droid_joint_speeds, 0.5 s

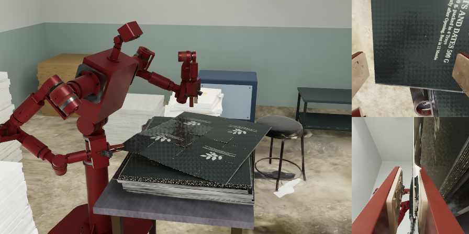R joints 67 -78 -82 -109 132 54 -36, 191 -245 64, 74 67 6, 4 4 -100, 9. L joints 6 66 -60 -113 -75 139 -67, 337 407 98, 2 -2 -100, 0 -100 2, 74. Camera 987 -1675 805, -32 88 -34, 94 34 0

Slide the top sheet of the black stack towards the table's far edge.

[0.06, 0.02, -0.02, 0.00, -0.04, -0.05, 0.06, 1.00, 0.00, 0.00, 0.00, 0.00, 0.00, 0.00, 0.00, 0.00]
